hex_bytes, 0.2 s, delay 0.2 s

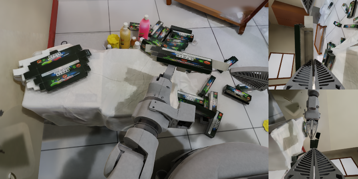R 326 395 253, -93 13 35, -5 -97 23, 0. L 150 427 291, 40 24 88, 2 96 -27, 3. Camera 908, 5 90 43, 100 -6 0

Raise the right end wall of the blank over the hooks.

7B58108E07F8804805FFF800800800800800800FFF
